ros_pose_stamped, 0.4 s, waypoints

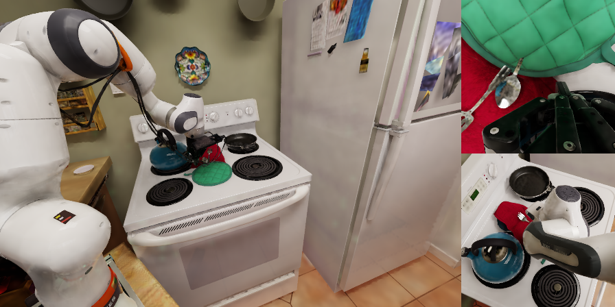R 540 257 36, 4 25 -97, -99 14 0, 0. Camera 39 -435 462, 67 60 -43, 64 -77 -9
pose: {position: {x: 0.5404, y: 0.2572, z: 0.0359}, orientation: {x: -0.650, y: 0.749, z: 0.084, w: 0.098}}
gripper: {position: 0.0000}

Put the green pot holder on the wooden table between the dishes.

pose: {position: {x: 0.5346, y: 0.2583, z: 0.0211}, orientation: {x: -0.651, y: 0.748, z: 0.085, w: 0.097}}
gripper: {position: 0.0001}
